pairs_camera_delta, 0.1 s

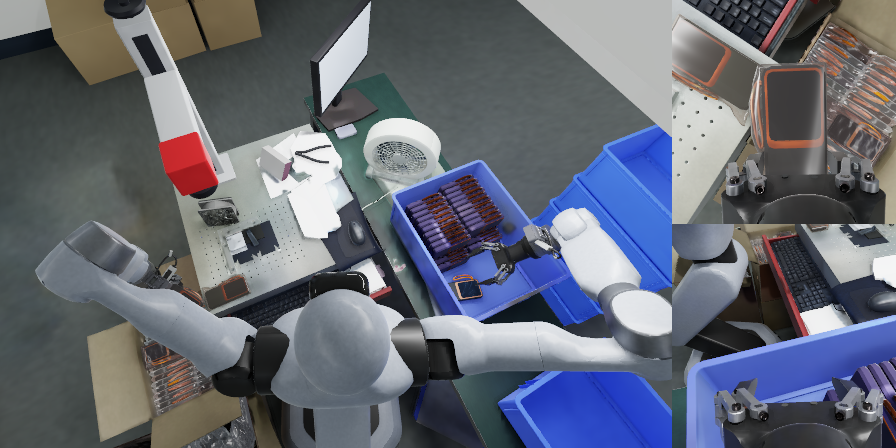R 406 140 1078, -65 44 62, -15 -88 46, 85. L -523 233 1164, 0 46 89, -52 76 -39, 67. Camera 1214, -1 -46 -89

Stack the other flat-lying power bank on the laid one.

R: position x=+0 y=+0 z=+0 grip=+1 | L: position x=+24 y=-3 z=+1 rotation rx=-0.5 ry=-4.4 rz=-8.4 grip=-41
